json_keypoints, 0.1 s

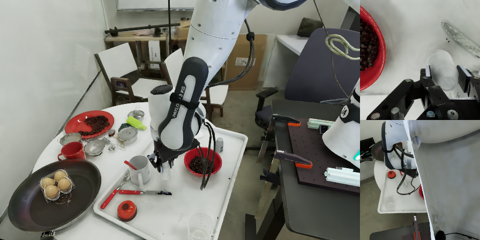R 561 53 95, 0 2 -100, 66 75 1, 38. Camera 361 566 731, 21 -78 -59, -96 -26 0
{"arm": {"points": [561.1, 50.6, 215.3, 542.2, 31.0, 94.9, 580.3, 74.4, 95.7]}}

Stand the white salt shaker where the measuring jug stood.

{"arm": {"points": [566.5, 50.2, 195.2, 559.8, 43.1, 75.2, 573.4, 58.0, 75.2]}}
